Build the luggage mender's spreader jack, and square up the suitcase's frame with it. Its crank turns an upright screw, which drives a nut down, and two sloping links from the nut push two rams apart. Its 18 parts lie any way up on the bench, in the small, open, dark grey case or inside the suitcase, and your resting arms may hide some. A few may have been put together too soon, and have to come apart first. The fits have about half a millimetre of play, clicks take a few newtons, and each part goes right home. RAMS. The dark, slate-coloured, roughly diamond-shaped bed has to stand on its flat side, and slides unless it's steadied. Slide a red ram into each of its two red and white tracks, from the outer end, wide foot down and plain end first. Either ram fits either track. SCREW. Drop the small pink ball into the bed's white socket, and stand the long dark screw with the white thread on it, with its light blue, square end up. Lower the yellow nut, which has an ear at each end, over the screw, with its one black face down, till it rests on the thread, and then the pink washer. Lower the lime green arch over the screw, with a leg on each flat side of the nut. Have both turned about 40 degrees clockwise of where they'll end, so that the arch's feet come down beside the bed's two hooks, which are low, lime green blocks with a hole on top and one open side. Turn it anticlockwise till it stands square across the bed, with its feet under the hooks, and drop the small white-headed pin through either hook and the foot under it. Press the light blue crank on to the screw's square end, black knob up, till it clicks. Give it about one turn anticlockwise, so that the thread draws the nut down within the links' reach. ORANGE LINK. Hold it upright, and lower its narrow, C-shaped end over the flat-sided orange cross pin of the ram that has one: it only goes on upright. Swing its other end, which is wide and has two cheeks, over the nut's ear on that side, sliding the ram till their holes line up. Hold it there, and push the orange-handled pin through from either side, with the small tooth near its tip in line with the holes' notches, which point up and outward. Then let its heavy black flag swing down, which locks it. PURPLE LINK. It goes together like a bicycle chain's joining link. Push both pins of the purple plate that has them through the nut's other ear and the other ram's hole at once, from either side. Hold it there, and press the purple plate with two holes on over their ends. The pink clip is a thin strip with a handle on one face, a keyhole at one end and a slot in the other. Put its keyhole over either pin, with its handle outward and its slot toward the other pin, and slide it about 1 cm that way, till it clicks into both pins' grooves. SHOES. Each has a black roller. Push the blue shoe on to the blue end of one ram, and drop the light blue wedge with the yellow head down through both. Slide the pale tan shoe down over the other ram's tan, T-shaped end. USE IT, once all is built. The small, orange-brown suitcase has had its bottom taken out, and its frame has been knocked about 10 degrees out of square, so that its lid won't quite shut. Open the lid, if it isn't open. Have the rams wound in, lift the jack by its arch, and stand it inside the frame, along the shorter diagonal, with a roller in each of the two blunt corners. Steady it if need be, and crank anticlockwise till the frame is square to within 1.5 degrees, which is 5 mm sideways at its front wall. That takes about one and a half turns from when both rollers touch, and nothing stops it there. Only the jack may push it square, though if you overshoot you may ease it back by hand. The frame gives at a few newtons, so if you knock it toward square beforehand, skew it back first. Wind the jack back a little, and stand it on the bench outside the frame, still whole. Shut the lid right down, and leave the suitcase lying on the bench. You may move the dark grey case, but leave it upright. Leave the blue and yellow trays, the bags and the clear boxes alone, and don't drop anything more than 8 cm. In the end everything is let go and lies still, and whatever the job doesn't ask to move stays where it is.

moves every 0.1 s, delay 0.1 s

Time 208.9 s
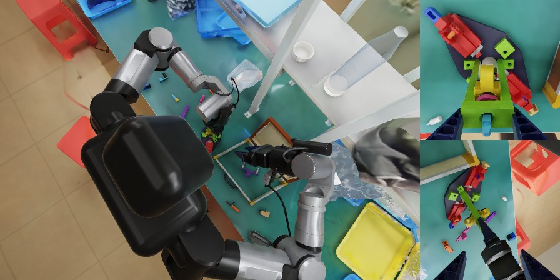C576 R529689286444580523419455462055e560645203 L501726318501600500561499420046e457641362

L500502499500492500500
L500501500500485500500
L500501500500483500500
L499501500500482500500
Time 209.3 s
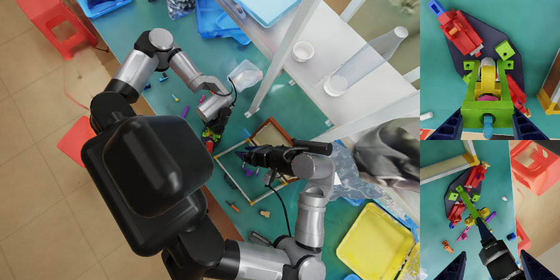C576 R529689286444580523419455462055e560645203 L502726318501600500574499432046e457641362

L499501500500482500500
L500501500500482500500
L500501500500482500500
L500501500500482500500
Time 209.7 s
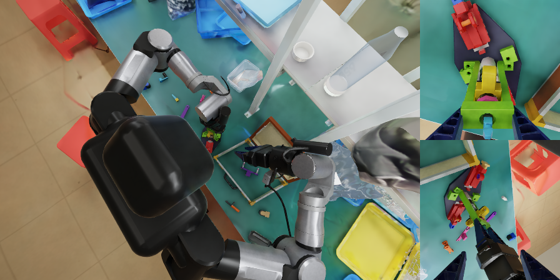C576 R529689286444580523419455462055e560645203 L501726317501600500589499454046e456642363

L500501500499482500500
L500500500500482500500
L500500500500482500500
L500500499500483500500
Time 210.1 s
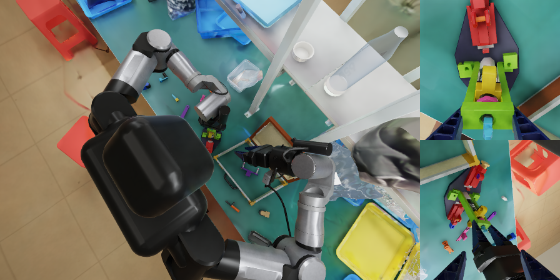C576 R529689286444580523419455462055e560645203 L502726317501600500598499480046e455643363

L500500500500490500500
hold
hold
hold
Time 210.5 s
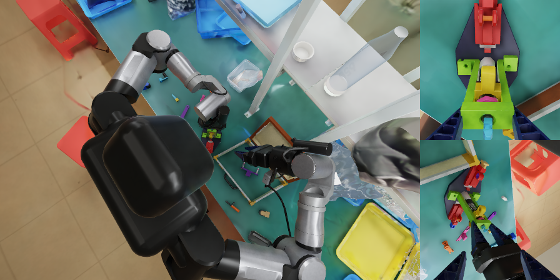C576 R529689286444580523419455462055e560645203 L502726317501600500599499488046e455644363

L500500500500500500514
L500500500500500500509
L500500500500500500505
hold
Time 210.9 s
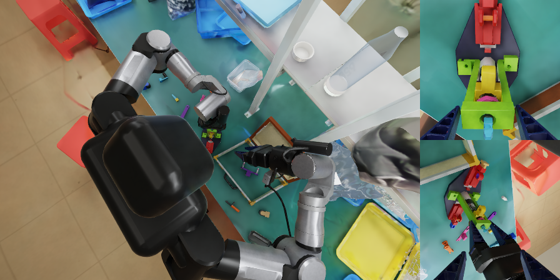C576 R529689286444580523419455462055e560645203 L502726317501600500599499488056e455643363

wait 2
L500490500
L500481500
L502471500500500499495
L502467500500500499495
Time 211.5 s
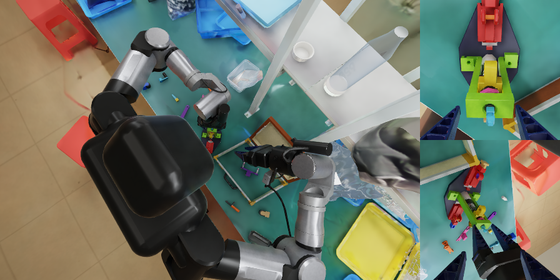C576 R529689286444580523419455462055e560645203 L501720317500600500599500489054e455640364

L502460500500500499495
L502455500500501500495
L503471501501501499495
L504491501501500499495
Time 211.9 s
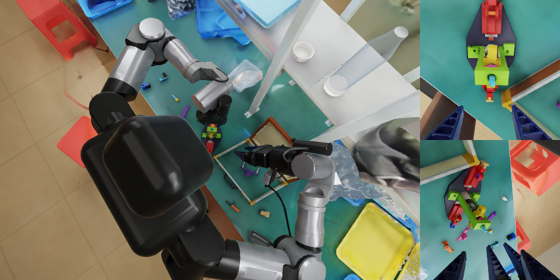C576 R529689286444580523419455462055e560645203 L502705317501600500599499489048e455634364

L500500500500500500495
L500500500500500500495
L500500500500500500495
L500500499500500500495
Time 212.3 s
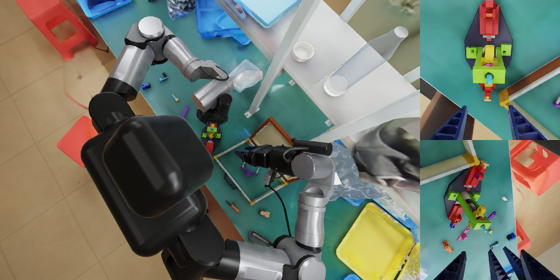C576 R529689286444580523419455462055e560645203 L502705318501600500599500489041e455633364

L500500499500500500495
L500500499500501500495
L500500500500500500495
L500500500500500500495
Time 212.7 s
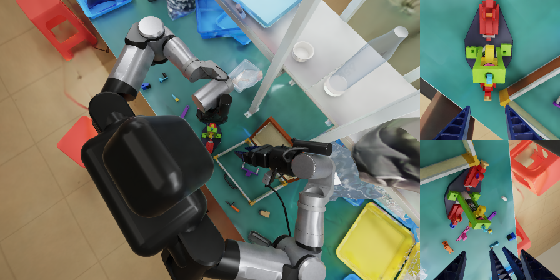C576 R529689286444580523419455462055e560645203 L502705317500600500599500489035e455633364

L500500500500500500495
L500500500500500500495
hold
hold
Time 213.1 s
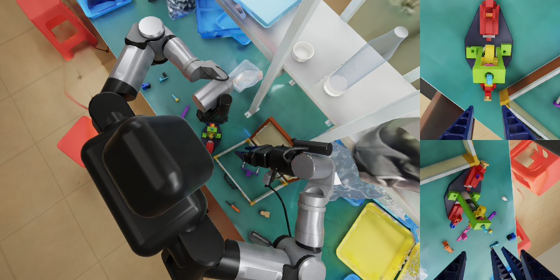C576 R529689286444580523419455462055e560645203 L502705317501600500599500489029e455633364

hold
hold
L499501500500501500500e499500500
L497503500500504500500e499500500
L494506502501509501500e499501501
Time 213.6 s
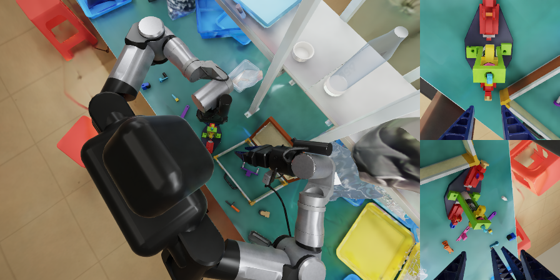C576 R529689286444580523419455462055e560645203 L501706317501600500599499486029e455633364

L491509502502513501500e499502500
L488511502502516502500e498502501
L484514502502520503500e498502501
L483515503502523503500e497502501
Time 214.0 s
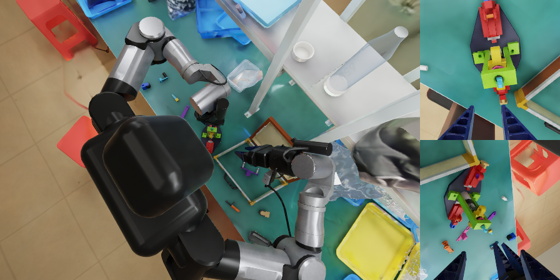C576 R529689286444580523419455462055e560645203 L497710318499600503593502463029e454633365

L480516503502525504500e496503501
L478517503501527504500e496503501
L475518502500529505500e495503502
L474517502500530505500e496503501
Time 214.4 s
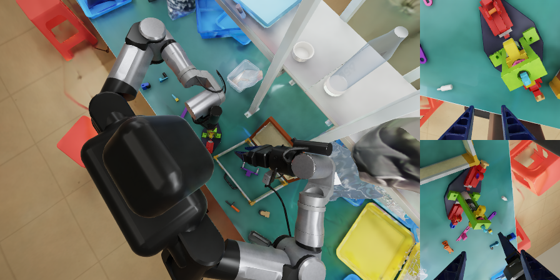C576 R529689286444580523419455462055e560645203 L489716320495600506570508429029e453634365

L473516502500531506500e496503501
L472516502499532506500e496503501
L472515501498531506500e496503501
L471514500498530507500e496503501
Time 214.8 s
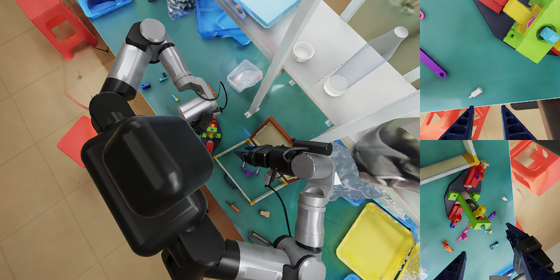C576 R529689286444580523419455462055e560645203 L478723321491599508530511405029e452635365

L472512500497530507500e497503501
L473511499497528506500e496503501
L475509499497525506500e496503501
L476508498496524506500e496502501
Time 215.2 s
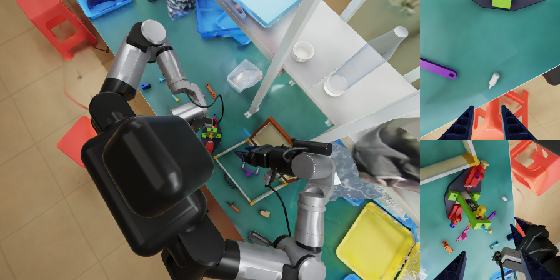C576 R529689286444580523419455462055e560645203 L468727321486599509488508401029e450636366

L479507499496521505500e496501501
L481505499497518505500e496501501
L485504499497514504500e498502501
L489503499498510503500e498501501
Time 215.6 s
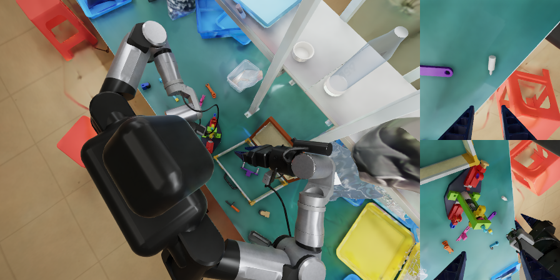C576 R529689286444580523419455462055e560645203 L461729320482598509462501408029e449636366

L493502500499506501500e498501501
L497501499e499500500
hold
hold
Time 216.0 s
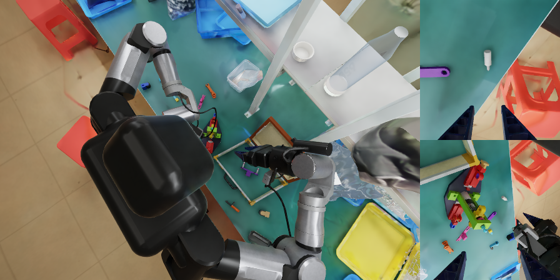C576 R529689286444580523419455462055e560645203 L459729320481598509457500410029e449638366

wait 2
L502518500499499500500e502510498
L502551500e505531493
L496560501500500502500e504537490
L492534501e502522494
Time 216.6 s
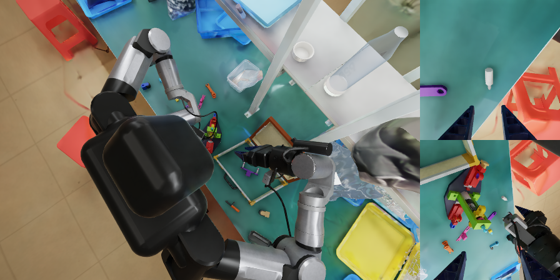C576 R529689286444580523419455462055e560645203 L460745320482598508457499410029e450643365

L496509501
hold
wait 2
L500507501
L500513502
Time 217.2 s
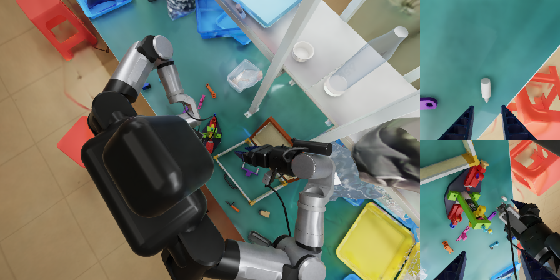C576 R529689286444580523419455462055e560645203 L459748320481598508457499410029e450648363

L500514502
L499511501e492514498
L500507501e491512499
L499505500
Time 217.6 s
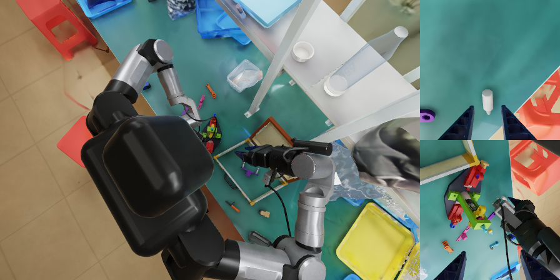C576 R529689286444580523419455462055e560645203 L459752320481598508457499410029e449651362

L501505501
L500506501
L499506501
L499505500e494508498
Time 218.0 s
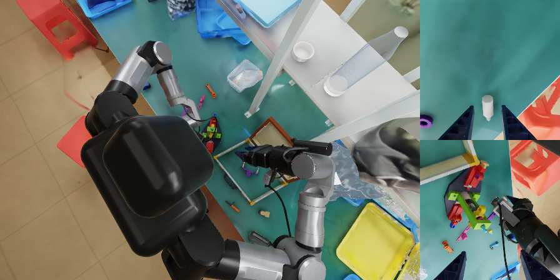C576 R529689286444580523419455462055e560645203 L459754321481598508457499410029e448653362

L499505500e493509498
L500504500
L500502501501500500471
L501500500501500499471
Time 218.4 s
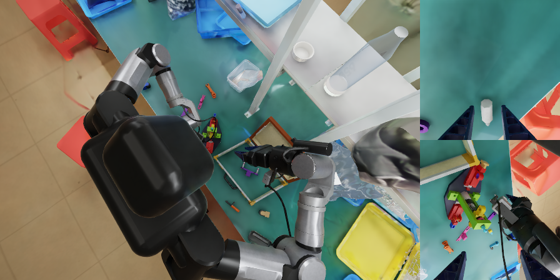C576 R529689286444580523419455462055e560645203 L459756321481598508457499410016e446655362

L500500500500500500484
L499500500500500500491
L500500501500499500491
L500500500500500500491
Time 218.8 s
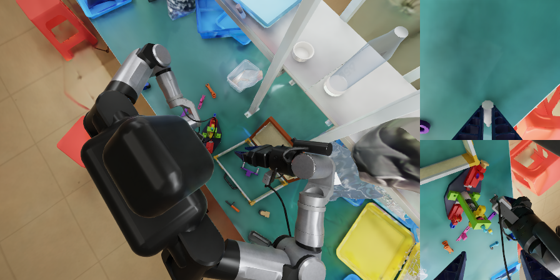C576 R529689286444580523419455462055e560645203 L459756321481598509457500410010e446654362

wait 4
L500486500
L500472500
L503465501
L503466500
L502480500
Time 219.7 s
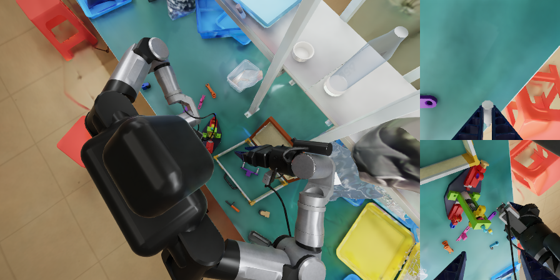C576 R529689286444580523419455462055e560645203 L458744321480598509457499410010e446650364

L502493500
hold
hold
L497498496500496501491e498501500
L488493484498486503491e492507500
